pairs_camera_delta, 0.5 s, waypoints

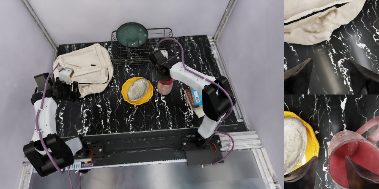R 98 -91 973, -1 -8 100, 100 -5 1, 45. L -360 -9 909, 21 -26 94, 96 24 -15, 59. Camera 932, -2 -48 -88

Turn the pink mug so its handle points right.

R: position x=-3 y=+9 z=+12 rotation rx=-0.6 ry=+0.0 rz=-1.1 grip=-4 | L: position x=-1 y=+0 z=+0 rotation rx=+0.0 ry=-0.2 rz=+0.0 grip=+1
